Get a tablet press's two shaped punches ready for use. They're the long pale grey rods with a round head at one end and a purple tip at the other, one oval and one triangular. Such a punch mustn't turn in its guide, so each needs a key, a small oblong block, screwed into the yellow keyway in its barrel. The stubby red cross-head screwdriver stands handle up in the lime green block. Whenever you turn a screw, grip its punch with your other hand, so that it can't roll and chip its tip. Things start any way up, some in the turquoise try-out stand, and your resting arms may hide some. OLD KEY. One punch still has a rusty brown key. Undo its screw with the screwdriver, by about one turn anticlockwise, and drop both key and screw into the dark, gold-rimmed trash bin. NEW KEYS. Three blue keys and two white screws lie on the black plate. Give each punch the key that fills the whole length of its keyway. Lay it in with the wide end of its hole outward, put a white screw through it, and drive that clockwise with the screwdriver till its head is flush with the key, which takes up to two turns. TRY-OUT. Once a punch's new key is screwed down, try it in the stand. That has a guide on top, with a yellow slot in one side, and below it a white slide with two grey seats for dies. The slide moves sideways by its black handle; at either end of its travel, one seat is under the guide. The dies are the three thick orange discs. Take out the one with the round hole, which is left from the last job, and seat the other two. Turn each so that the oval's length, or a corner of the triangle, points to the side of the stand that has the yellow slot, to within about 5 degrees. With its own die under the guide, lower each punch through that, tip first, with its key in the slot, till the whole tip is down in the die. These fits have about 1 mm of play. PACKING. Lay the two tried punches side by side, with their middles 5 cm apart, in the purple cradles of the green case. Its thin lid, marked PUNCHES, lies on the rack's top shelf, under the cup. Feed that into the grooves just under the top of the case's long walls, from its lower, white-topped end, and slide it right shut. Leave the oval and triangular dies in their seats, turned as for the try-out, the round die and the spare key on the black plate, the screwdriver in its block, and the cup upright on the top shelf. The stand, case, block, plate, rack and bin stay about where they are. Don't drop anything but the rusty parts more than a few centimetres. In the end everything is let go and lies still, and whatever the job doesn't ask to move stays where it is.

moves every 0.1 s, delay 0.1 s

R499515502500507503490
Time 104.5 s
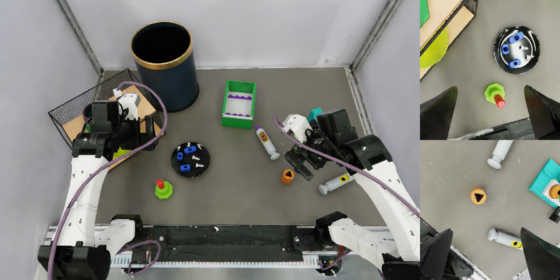C561 R562690337467583544563485576088 L442687354524574563597484481088

R498530504500513505490
R498532504500515505493
R497532507502518508490
R495529512505521510491
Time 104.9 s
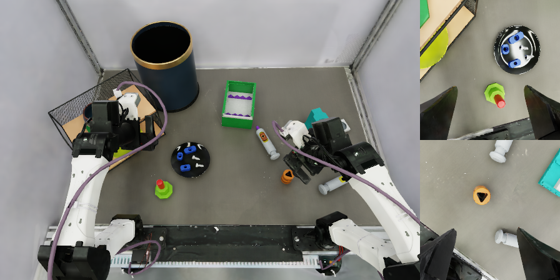C561 R563701337471584546573489567073 L442687354524574563597484481088

R494525511505518509493
R494526512505518510491
R492522514506517510491
R492524512506517510493
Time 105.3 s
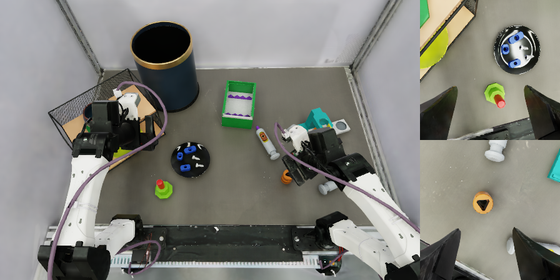C561 R563711338472582551583493556062 L442687354524574563597484481088

R493515510505513508500
R493509511505510507494
R494507511505508506495
R495510508504506505500
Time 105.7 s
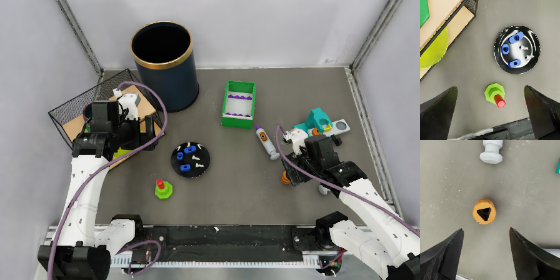C561 R562717339474579555589497546056 L442687354524574563597484481088

R496511506503505504500
R496508506503504504500
R496505506504504504500
R496505505503504503500
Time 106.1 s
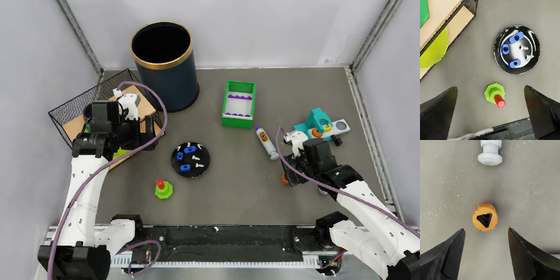C561 R561721340474578557590499543056 L442687354524574563597484481088

R497506505503504503500
R497505505503503503500
R497503504502502502500
R497500503502502502500
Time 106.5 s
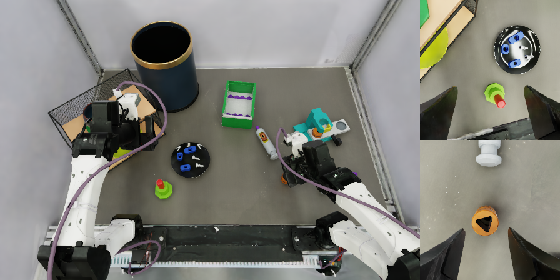C561 R561723340474577558591500541056 L442687354524574563597484481088

R497498503
R497498503
R498499502
R498499502
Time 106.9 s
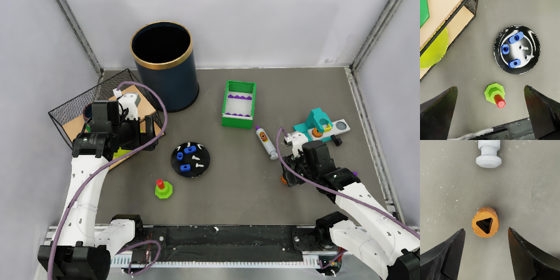C561 R561723340474577559592500540056 L442687354524574563597484481088

R498499501
hold
hold
hold
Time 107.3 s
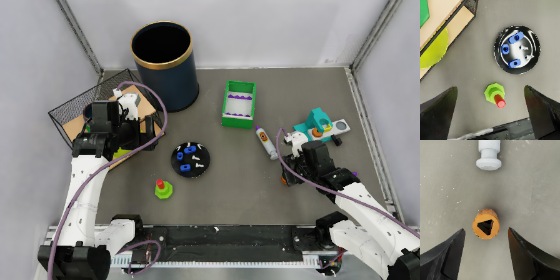C561 R561723341474576560592501540056 L442687354524574563597484481088

R500506501
R500511501500499499500
R500514501
R499510501
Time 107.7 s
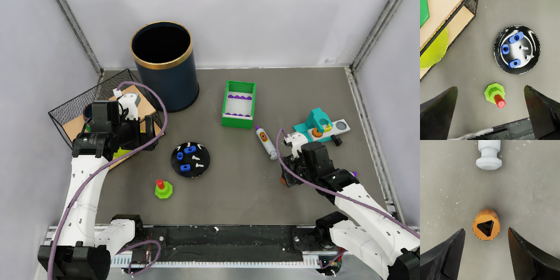C561 R561725340474576560592501539056 L442687354524574563597484482088

R499507503501499500495
R499507503501498500495
R499508502
R499509502
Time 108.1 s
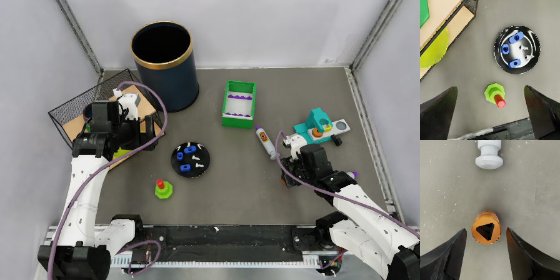C561 R560727341474575560592500540052 L442687354524574563597484482088

R499509502
R499506502
R499503502
R499500502
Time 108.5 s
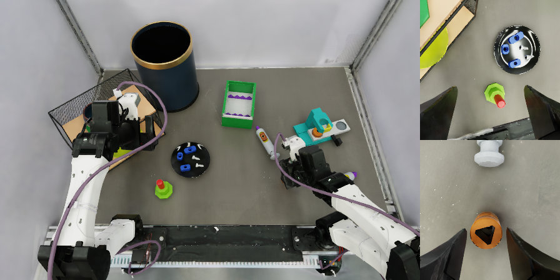C561 R560730341474576560592500540052 L442687354524574563597484482088

hold
hold
R500500500500498500460
R500500500500498499460
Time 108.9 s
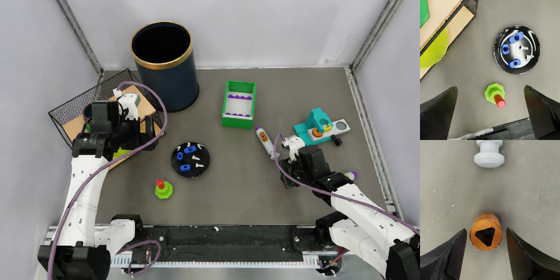C561 R560730341474576560592500540042 L442687354524574563597484482088

R500500500500499499460
R500500500500499499463
R500500500500499500463
R500500500500499500463
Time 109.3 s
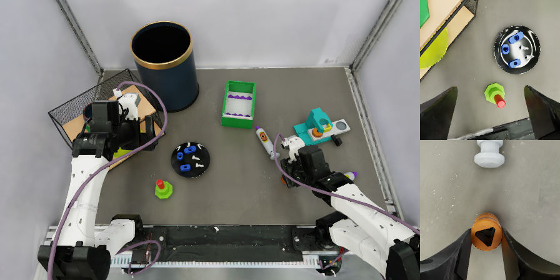C561 R560730341474576560591500541038 L442687354524574563597484482088

hold
hold
hold
hold
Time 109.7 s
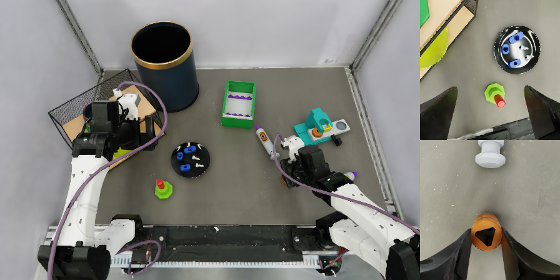C561 R560730341473576560591499541038 L442687354524574563597484482088

R503485502
R507470504499500500490
R519470511499501498490
R529472520502502497490
R537484523502502496490
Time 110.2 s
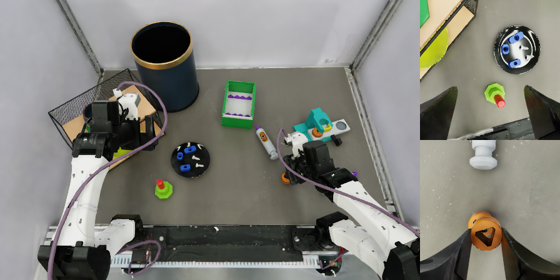C561 R565724344476575561592499538038 L442687354524574563597484482088

R528493515500499496490
R525488517500498496490
R525481521502497497490
R531475527504499497490
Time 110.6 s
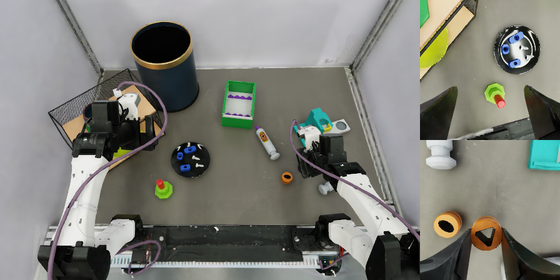C561 R575725348481579558593496536038 L442687354524574563597484482088

R527476524505500497490
R524476522503499497490
R523474521503499498490
R529469525502501499490
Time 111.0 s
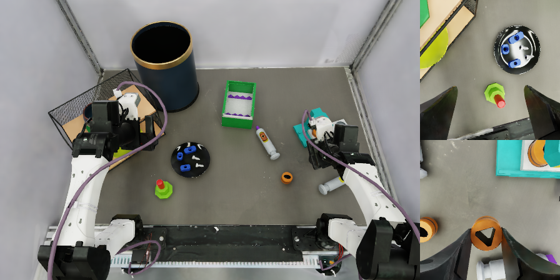C561 R585720354485578560594493533038 L442687354524574563597484482088

R526472521503502499490
R530467525502502499490
R534463528502503499490
R538463534502505500490
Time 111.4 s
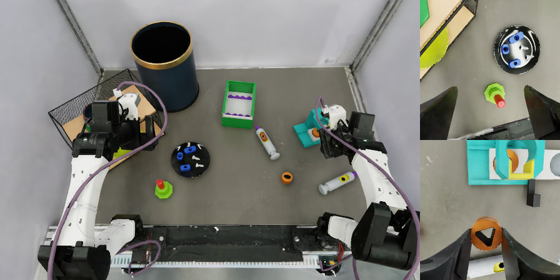C561 R595713362489578562596491528038 L442687354524574563597484482088

R538467534502507501490
R531474530501506502490
R519482521500504502490
R518490524501504503490
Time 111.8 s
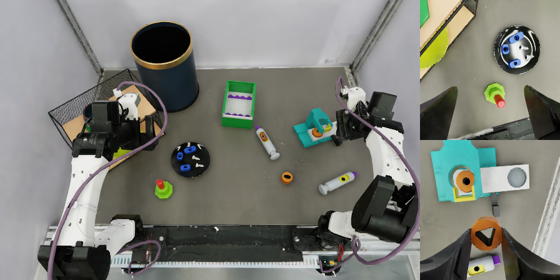C561 R608706373495577564598490519038 L442687354524574563597484482088

R518498527501505504490
R524503534501507505490
R520500530503506504490
R517503531505507503490
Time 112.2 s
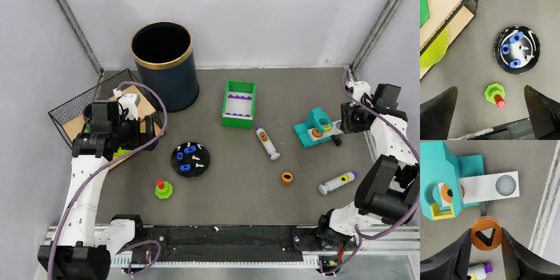C561 R614711379495580560599494516038 L442687354524574563597484482088

R515505532506507503490
R517511537507507504490
R516508533506507503490
R514508528506506503490
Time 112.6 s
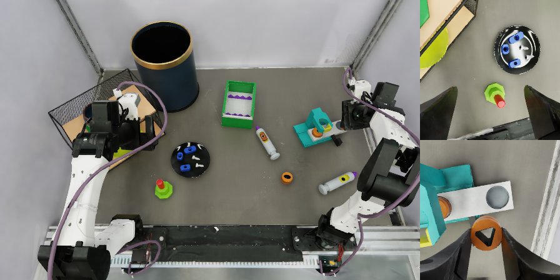C561 R618719385495580560599497511038 L442687354524574563597484482088

R511503526507505502490
R510502526508505501490
R509503523507504501490
R507499519506504501490
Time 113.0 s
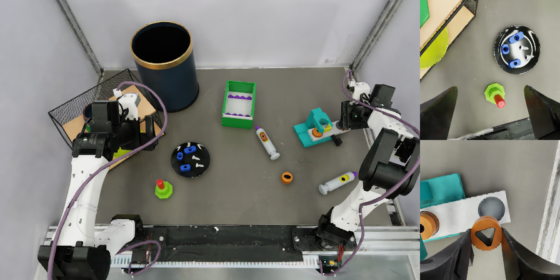C561 R620724389496579561600498508038 L442687354524574563597484482088

R506498515505503501490
R504498512505503501490
R504499510504502501490
R503501508504502501490
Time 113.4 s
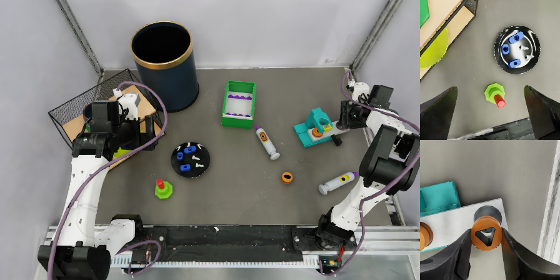C561 R621726392497577563600498507038 L442687354524574563597484482088

R502504506503502501490
R501506505502502502490
R500506503502502502490
R500504502501502502490
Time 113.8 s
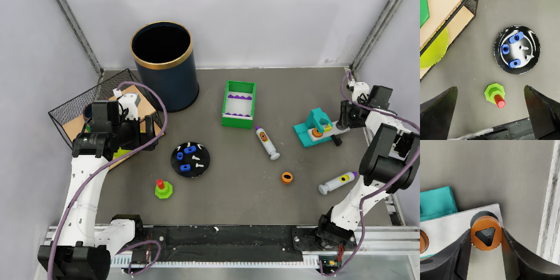C561 R621728393498577564600497507038 L442687354524574563597484482088

R500501501501502502490
R500499502501502502490
R500498502501502502490
R500498502501502502490
R500498501
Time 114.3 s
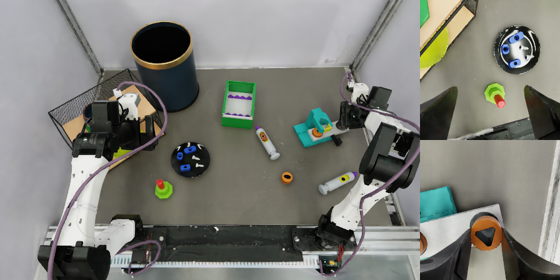C561 R621728393498577564600498507038 L442687354524574563597484482088

R500499501
hold
hold
hold
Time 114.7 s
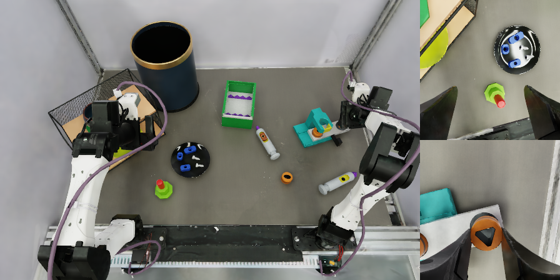C561 R621728393498576565600499505038 L442687354524574563597484482088

hold
R499501500500503500490
R498502501501506500490
R498502500501506500490
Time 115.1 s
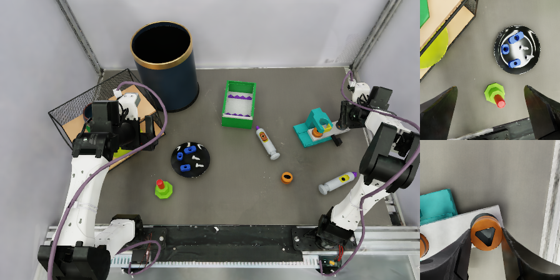C561 R621728393498576565600500504038 L442687354524574563597484482088

R500501499500505499490
R501498500500503498490
R501496501500502498490
R500497501
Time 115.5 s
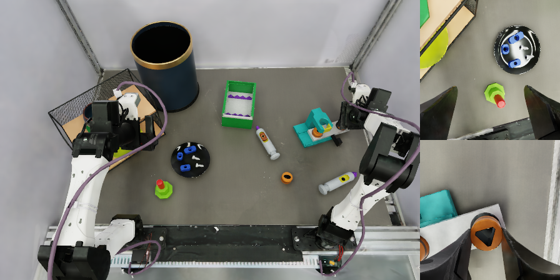C561 R621729393499576565600501500038 L442687354524574563597484482088

R500497501
R500497501
R499497501
R498496501
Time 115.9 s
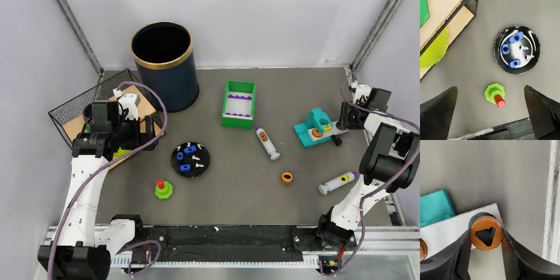C561 R622729393501576565600500498038 L442687354524574563597484482088

R498496501
R499496501
R500496501
R500496501
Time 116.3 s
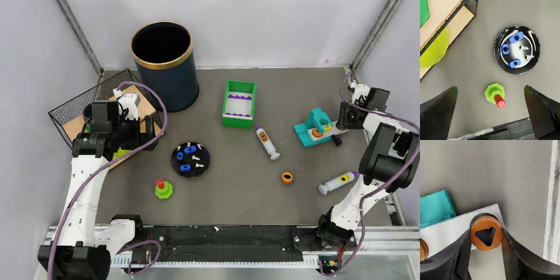C561 R621729393501576565600500499038 L442687354524574563597484482088

R500497501
R499497501501498499490
R497498502501496499490
R497499502501496500490
R497500501500497500490
R497500501
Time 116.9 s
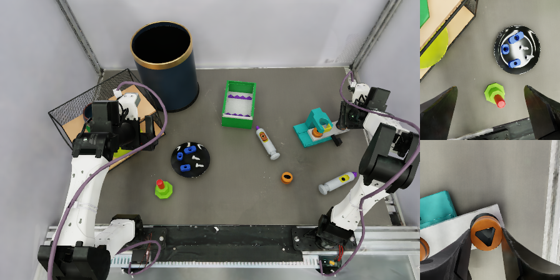C561 R621729393501576565600499499038 L442687354524574563597484482088

R497500501
R498500501
R498500501
hold
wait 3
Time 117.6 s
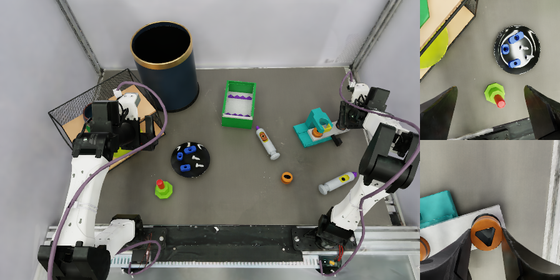C561 R621729393500576565600499501038 L442687354524574563597484482088

R499502501
R500504501
R500506501
R500508501
R501509501
R501511501
R501511501
R501511500
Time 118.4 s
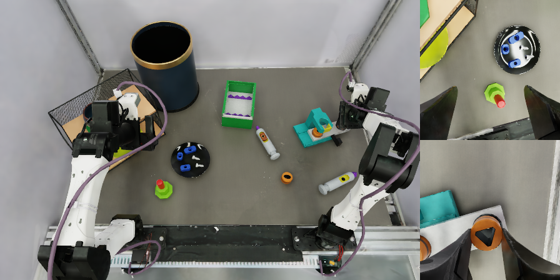C561 R621728393500575566600499502038 L442687354524574563597484482088

R500512499
R500512499
R500512499
R500512498
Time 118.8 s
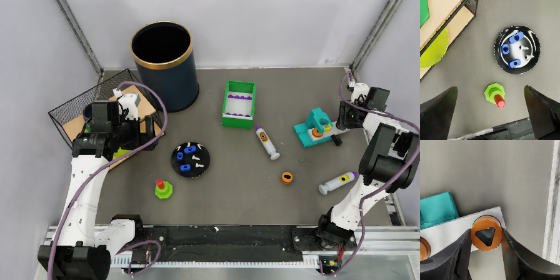C561 R621728394500575566600499502038 L442687354524574563597484482088

R500513498
R499512497
R499509497
R499507497
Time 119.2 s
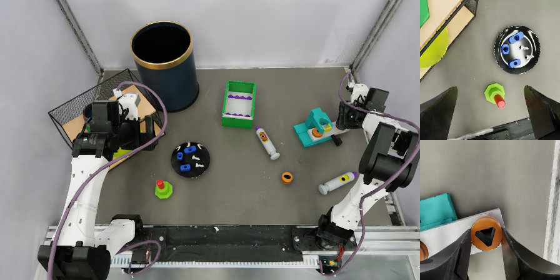C561 R621730394500575567600499502038 L442687354524574563597484482088

R499507497
R499507497
R499507496
R499507496
R499507496
R499507496
R499507496
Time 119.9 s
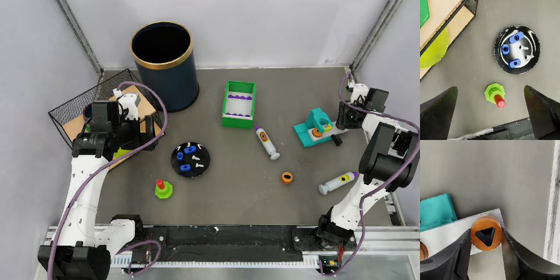C561 R621730394500574567600498502038 L442687354524574563597484482088

R499507496
R499507496
R499503496
R499500496
R499497496
R500494496
R500494496
R499494496
R499494496
R499494496
R500494496
R500494496
R499494497
R500494498
R501492501
R502493502
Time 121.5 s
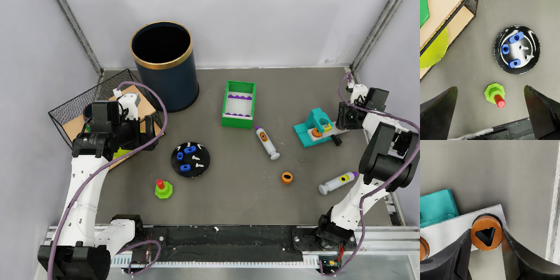C561 R620730393499577564600500502038 L442687354524574563597484482088

R502494502
R502494502
R502494503
R502494503
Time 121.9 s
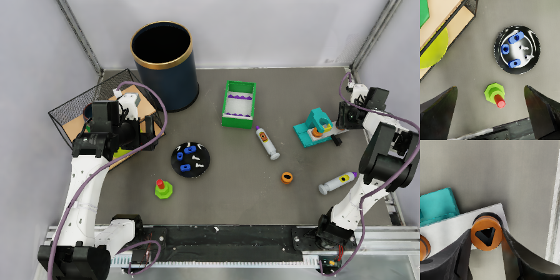C561 R620730393498577563600500502038 L442687354524574563597484482088

R502495503503500499490
R503495504503500498490
R502496504
R502498504
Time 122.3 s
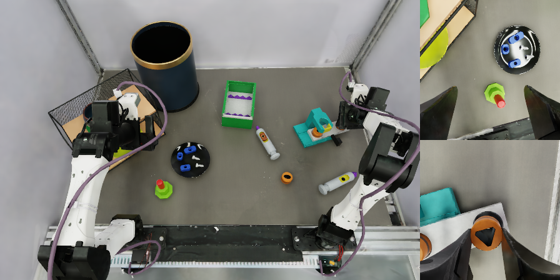C561 R620729393499577564600500502038 L442687354524574563597484482088

R501499503
R501500503
hold
hold
